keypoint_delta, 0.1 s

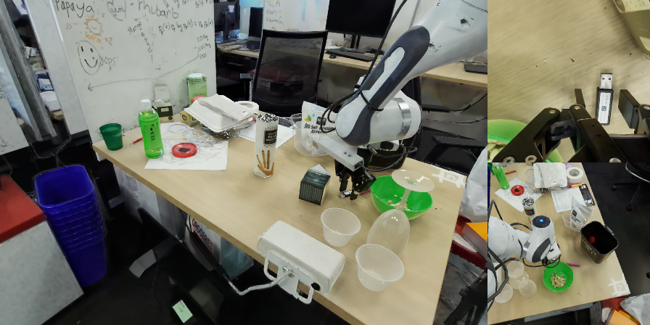R 327 509 656, 2 100 -2, -41 2 91, 41. Camera 527, 1 53 85, 100 -2 0

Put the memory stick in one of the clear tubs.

R499502500498501501494498509
